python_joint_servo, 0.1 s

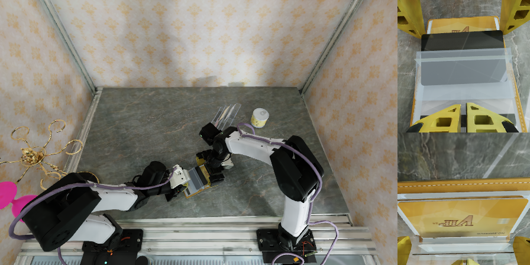R joints 40 111 73 -47 -21 107, 240 -19 26, -17 34 -93, -91 -42 1, 84. L joints -36 82 14 28 19 19, 202 57 20, 34 -72 -61, -91 -41 -2, 0. Camera -100 21 829, 56 -2 -83, 0 -100 2
right.servo_j([0.698, 1.932, 1.280, -0.818, -0.368, 1.865])
right.gripper.move(0.084)
left.servo_j([-0.635, 1.440, 0.253, 0.492, 0.335, 0.325])
left.gripper.move(0.000)

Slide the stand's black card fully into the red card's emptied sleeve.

right.servo_j([0.700, 1.925, 1.271, -0.818, -0.365, 1.868])
right.gripper.move(0.054)
left.servo_j([-0.633, 1.446, 0.244, 0.455, 0.332, 0.329])
